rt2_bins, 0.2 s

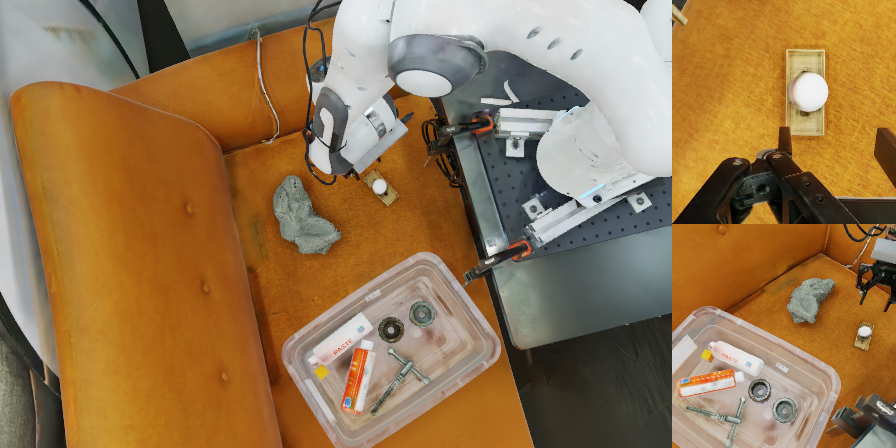R 343 -156 106, -19 31 -93, 88 47 -3, 58. Camera 516 240 1499, -5 -20 -98, -97 24 0

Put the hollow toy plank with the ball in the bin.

0 128 128 128 128 128 128 82
